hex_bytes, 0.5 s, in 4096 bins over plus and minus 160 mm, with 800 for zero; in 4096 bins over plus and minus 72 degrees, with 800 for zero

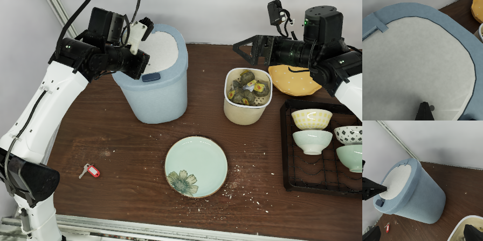R 132 553 491, -76 37 53, 64 58 50, 94. L -140 599 497, 39 75 53, 81 0 -59, 0. Camera 862, -6 89 46, 100 7 0

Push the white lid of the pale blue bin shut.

8008008008008008000007FE7DC8367F681380DFFF
